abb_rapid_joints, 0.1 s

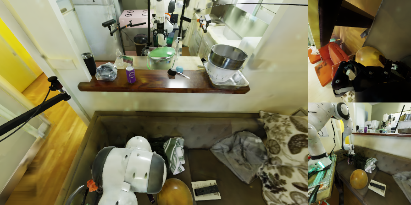R joints 22 47 1 -135 -44 140 102, 272 47 -92, -29 -60 -75, 43 61 -66, 84. Camera 225 -2 967, 56 35 -75, 53 -85 0
MoveAbsJ [22.4,46.7,1.1,-134.8,-43.9,139.5,101.7], vmax, fine, tool0;
g_MoveTo 84.0;

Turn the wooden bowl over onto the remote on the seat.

MoveAbsJ [22.0,45.8,1.3,-135.4,-43.8,139.2,101.3], vmax, fine, tool0;
g_MoveTo 83.8;
